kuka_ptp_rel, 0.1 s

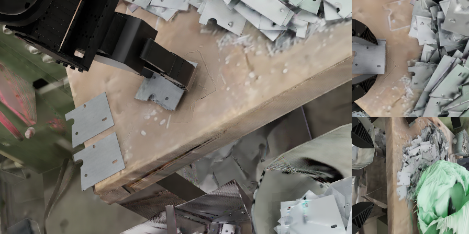R joints 22 -15 -15 -159 -40 78 -15, 374 -235 117, 81 11 -58, 13 -99 0, 94. L joints -86 3 -92 -40 86 75 0, 557 52 15, 9 -8 -99, -61 -79 0, 56. Camera 72 -243 702, 49 34 -80, -12 -88 -45

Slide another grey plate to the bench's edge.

L: PTP_REL {A1 -0.12, A2 0.21, A3 0.24, A4 -0.31, A5 0.22, A6 0.12, A7 0.34}
L: GRIP(45.5)
